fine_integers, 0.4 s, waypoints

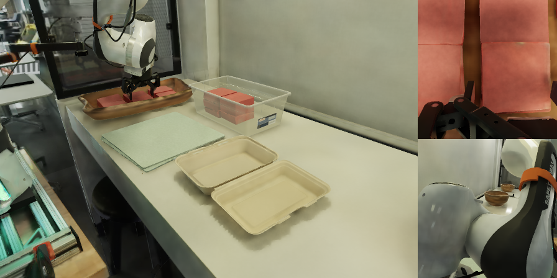R 549 348 54, 7 44 -89, 98 -18 -1, 88. Camera 25 -689 409, 58 68 -45, 75 -66 -5
54898,34763,5410,-21472,-17859,-4991,8832

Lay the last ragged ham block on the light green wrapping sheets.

56142,35896,5259,-21407,-17751,-5342,8835
